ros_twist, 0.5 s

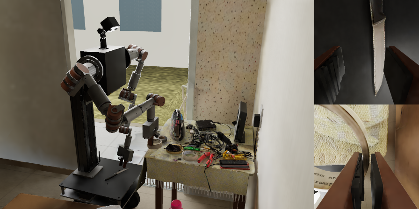R 391 -275 81, -1 -1 -100, -2 -100 1, 7. L 12 75 -362, -13 -31 -94, -89 45 -2, 37. Camera 933 -1683 876, -32 88 -34, 94 34 0

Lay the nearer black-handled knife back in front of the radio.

right_twist: {linear: {x: 0.000, y: 0.000, z: 0.000}, angular: {x: 0.00, y: 0.00, z: 0.00}}
right_gripper: {position: 0.000}
left_twist: {linear: {x: -0.027, y: 0.020, z: -0.022}, angular: {x: 0.00, y: 0.04, z: 0.05}}
left_gripper: {position: 0.035}
